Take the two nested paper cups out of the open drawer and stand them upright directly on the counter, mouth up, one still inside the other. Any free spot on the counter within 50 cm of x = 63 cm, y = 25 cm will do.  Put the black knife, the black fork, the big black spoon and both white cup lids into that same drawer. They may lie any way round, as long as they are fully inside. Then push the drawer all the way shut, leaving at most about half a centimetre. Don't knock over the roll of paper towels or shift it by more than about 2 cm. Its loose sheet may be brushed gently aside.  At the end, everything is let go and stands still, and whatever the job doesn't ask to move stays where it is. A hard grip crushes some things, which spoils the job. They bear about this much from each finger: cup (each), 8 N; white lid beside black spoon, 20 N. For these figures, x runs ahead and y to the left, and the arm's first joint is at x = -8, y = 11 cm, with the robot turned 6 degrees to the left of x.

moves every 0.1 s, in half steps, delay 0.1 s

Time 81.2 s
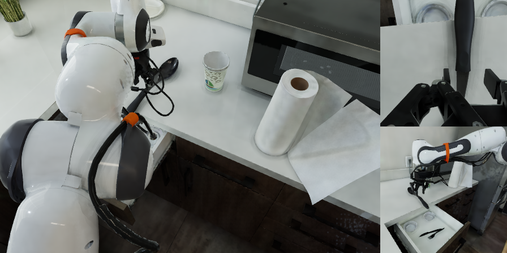C554 R460683421499600498417501555050e459595304

R498560499
R500546500
R504534501
R506520502
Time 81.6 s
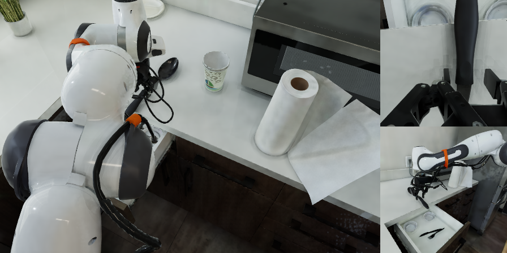C554 R459692420499600497416500555050e459598305

R506510502503498495500
R508504502503498495460
R508504502503498495460
R508504502503500495460
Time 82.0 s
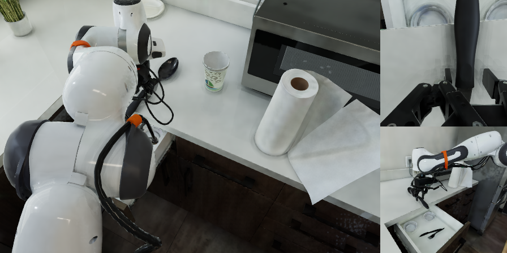C554 R459693420498600497416500555041e459598305

R508502502503500495464
R508502500503500495474
R507504498503500495475
R507504496501500496475
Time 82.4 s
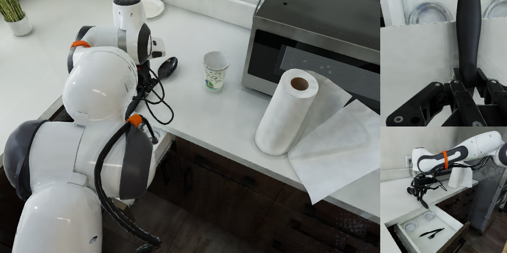C554 R459693421499600499416500554024e459598305

R506504493501500496475
R506504493
R506504493
R504504493
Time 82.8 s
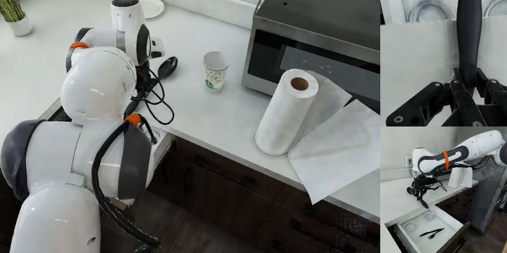C554 R460693421500600500416500554024e459597305

R503504495
R501504496
R501504496
R499504498
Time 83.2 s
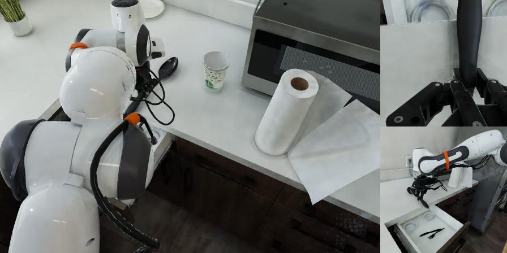C554 R460693421501600500416501554024e459596304

R499504498
R499504498
R499504498
R499504498
R499504498
R499504498
R499504498
R499488498
R499472498
R496442493
R491412487
R473410460498498501490
R457418435
R431446393497494503490
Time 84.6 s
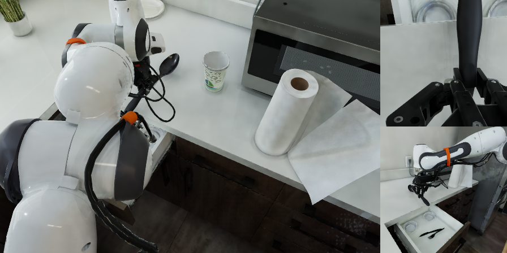C554 R461687419502600500416502554024e459592301

R411470360499492504490
R400484339500492506490
R396490323500492506490
R403488323502486507490
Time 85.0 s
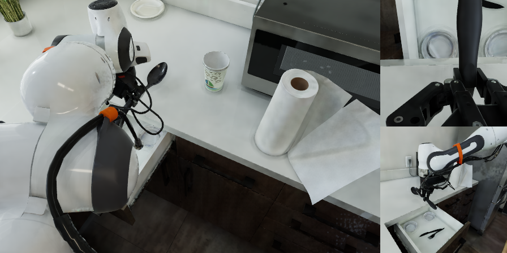C554 R451686402503600498414504550024e456579291

R407484330505482505490
R420480357505474505490
R431476380505466505490
R448472424504452507490
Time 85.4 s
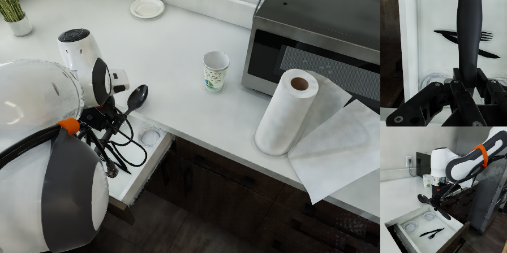C554 R439689378503600496409504542024e452567276

R461470459504440507490
R472470488504424507490
R475474508504412509490
R474482514504410509490
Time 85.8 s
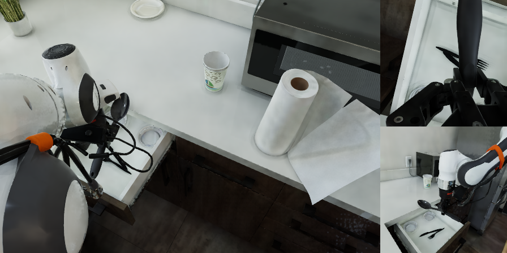C554 R435689367504600496401504513024e449562269

R473488517504414509490
R471508517504428509490
R472528519504442507490
R475562524504460507490
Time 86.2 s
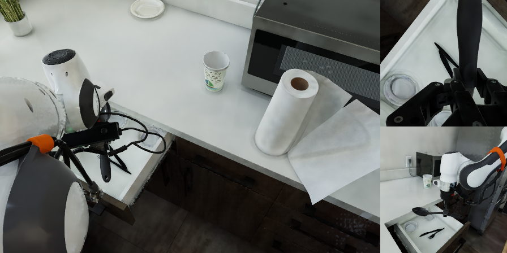C554 R434692365503600497403502474024e450563269

R478588529505474505490
R479606534504484507490
R479616538504490507490
R483614541505494505490
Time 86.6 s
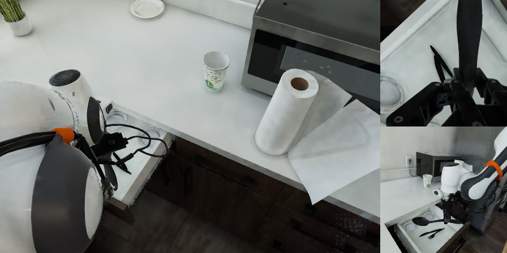C554 R434706363503600497407501462024e452566275

R482610543505498503490
R479588546505500503490
R477568548
R479546548
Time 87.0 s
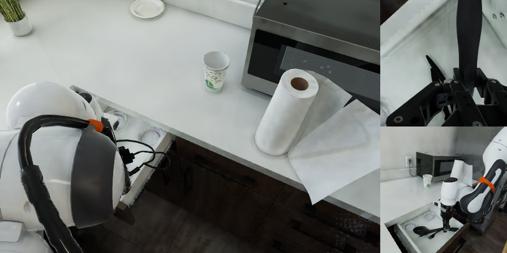C554 R434723362501600497408500460024e454574286

R479532548
R481516549
R481504549
R483498549504500501520
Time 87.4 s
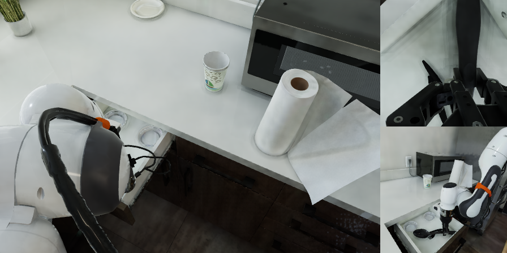C554 R434729362501600497408500461024e454577290

R483496549504500501520
R483496549504500501520
R486494544504500501512
R491492535
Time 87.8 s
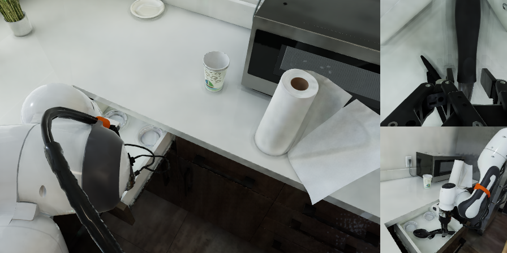C554 R432730365501600498408500460043e454578291

R496492524
R501492513
R501494502
R499496498
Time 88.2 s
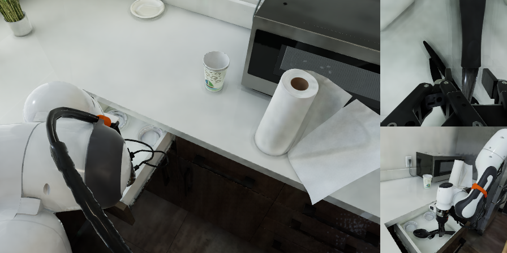C554 R432729369501600499408500461045e454580292

R498496493
R500498494
R501498496
R503498497
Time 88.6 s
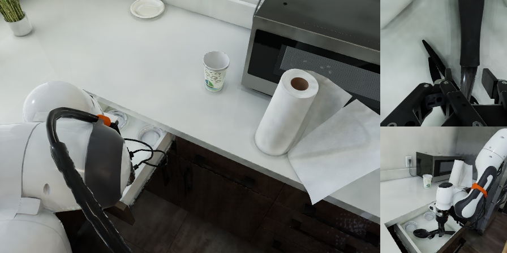C554 R431729369501600499408500460044e454580292

R503498497
R503498497
R503498497
R501498496
R501498496
R499498496
R499498496
R501498496
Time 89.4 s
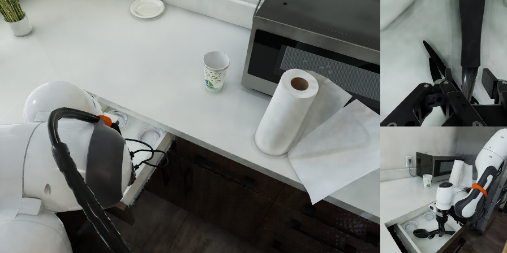C554 R431729369501600499408500461044e454580292

hold
hold
R500496500
R500496500
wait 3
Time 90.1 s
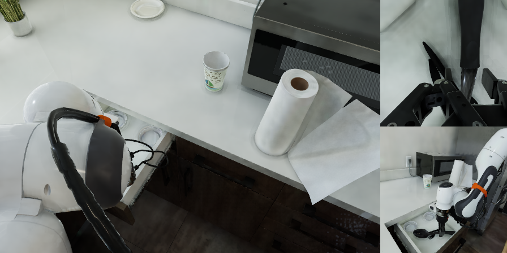C554 R432729368501600499408500461044e454579292

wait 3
R499486502
R499470502
R499426502
R501388498
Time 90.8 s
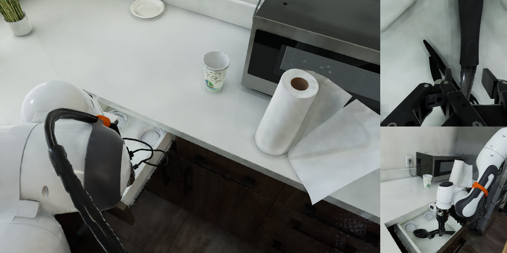C554 R431727369501600500408501460044e454578290

R497358489498504499500
R494342478500506500500
R477366448503518495473
R463394422506530491473
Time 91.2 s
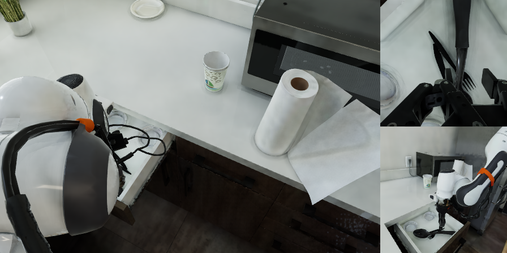C554 R431708370502600501407502463043e452569280

R440442385512550487477
R425474364515564483487
R440492391514552485500
R440500393517552484500
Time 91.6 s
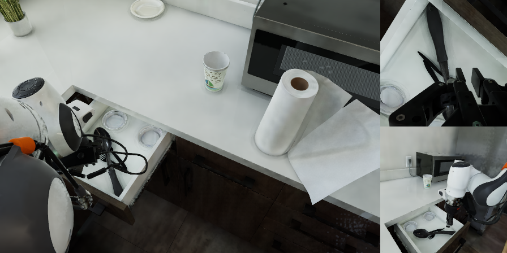C554 R423699355510599504402511486018e446561265

R462498432515540490500
R453500421518548488500
R461498444515538492500
R447510426518546488500
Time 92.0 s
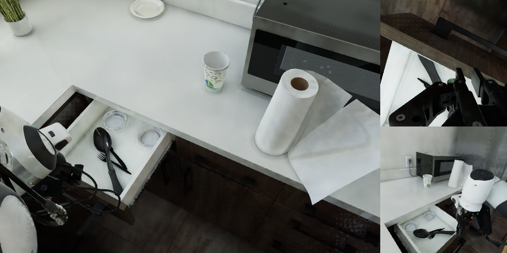C554 R416700341520598507402519510018e442558257

R438518407519556484500
R439548409517554484500
R446570423514544487500
R463606459508528492500
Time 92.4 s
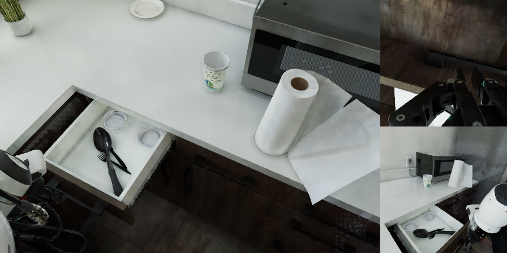C554 R409703329528596509409524533018e439558254

R479636486502518499500
R490640514498512501500
R493634535494508507500
R490604547494506507500
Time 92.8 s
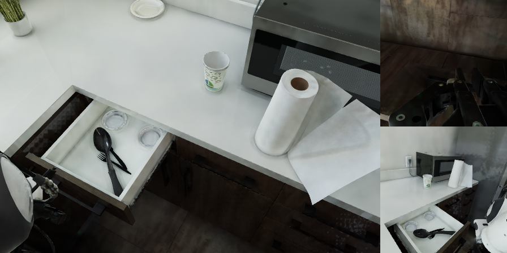C554 R408716322535593513414526543018e437562265

R487576550496504507500
R481548540497502505500
R478530529
R478518521
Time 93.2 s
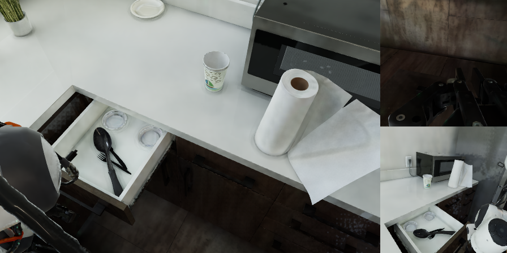C554 R410728326534594509414526545018e438569279

R479514517
R481514516
R482514514
R486514513
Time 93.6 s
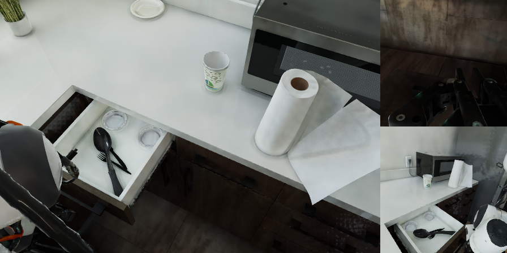C554 R409728327533594510414526545018e438570280

R490514508
R495510505
R498504501
hold
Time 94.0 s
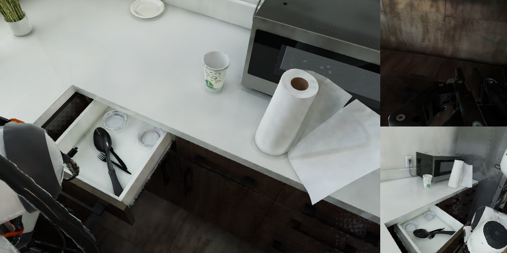C554 R407730328532594509414525545018e437571282

hold
R502496499
R502496499
R502496499
R502496499
R502496499
R502496499
R502496499
R506496508
R512496518
R517494529
R521494539
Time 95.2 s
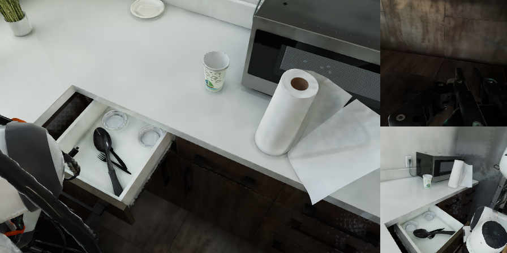C554 R408731329532594509414525545018e437572283

R529496555
R536498568
R544502582
R552504601
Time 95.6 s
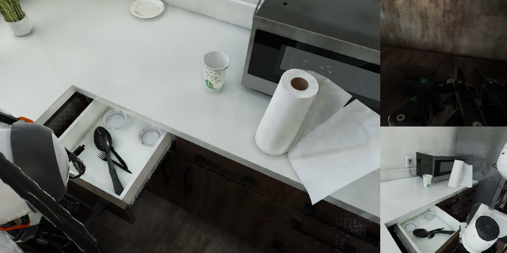C554 R411730335532594510414525545018e438572284

R560504615
R564504623
R564504623
R563506622
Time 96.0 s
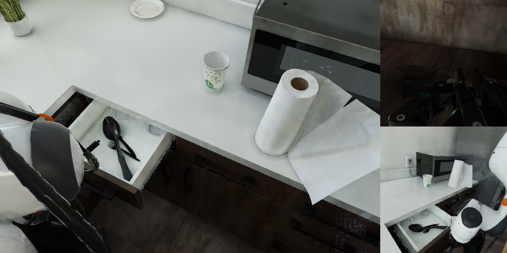C554 R417730348531594510414524545018e442575287

R562506618
R560508617
R560508615
R560508615
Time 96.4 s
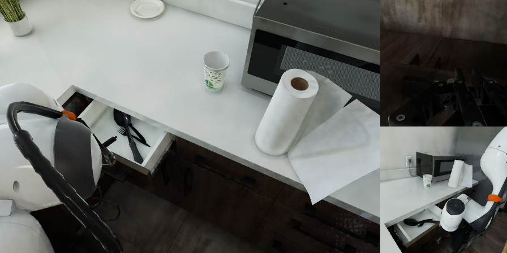C554 R425729363531595511414523545018e445579291

R560508615
R562510618
R562510618
R562510618
